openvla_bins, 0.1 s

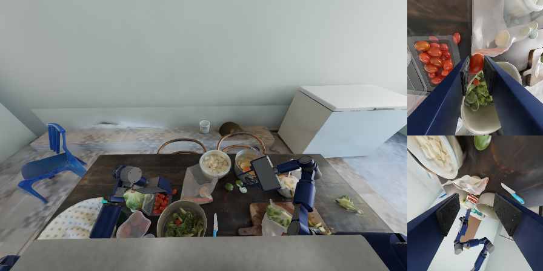R 205 242 709, -76 44 48, 28 89 -36, 51. L -191 312 718, 40 56 72, 91 -23 -33, 20. Base. Camera 858, 0 -76 -65

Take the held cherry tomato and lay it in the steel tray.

111 134 126 124 126 144 136 149 123 128 132 144 117 51 128 128 128
